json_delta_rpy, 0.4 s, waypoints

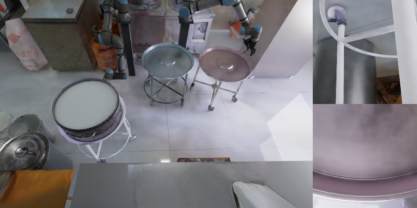R -365 -1049 -79, 1 -14 -99, 99 12 0, 87. L -794 605 -323, -77 35 -53, -42 -91 0, 88. Camera -1945 28 1188, 57 -2 -82, -1 -100 1

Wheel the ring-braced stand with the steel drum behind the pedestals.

{"right": {"rotation": {"roll": -0.1, "pitch": 0.0, "yaw": 0.0}}, "left": {"position": {"x": -1.1, "y": -0.1, "z": 2.6}, "rotation": {"roll": 0.0, "pitch": 0.1, "yaw": -0.1}}}
